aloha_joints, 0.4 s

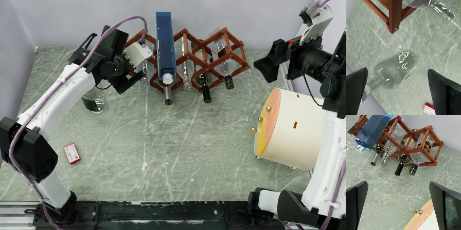R joints -13 72 110 -63 -38 -16, 287 -271 453, 83 45 -32, 47 -88 -1, 86. L joints -28 97 96 -49 -10 32, 403 152 237, 64 -15 -76, -67 -60 -44, 86. Camera -180 -4 949, 51 -3 -86, -1 -100 3
[-0.484, 1.699, 1.677, -0.860, -0.169, 0.558, 0.99, -0.218, 1.265, 1.928, -1.108, -0.668, -0.283, 1.00]

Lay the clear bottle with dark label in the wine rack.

[-0.203, 1.818, 2.023, -1.247, 0.120, 0.539, 1.00, -0.218, 1.265, 1.928, -1.108, -0.668, -0.283, 1.00]
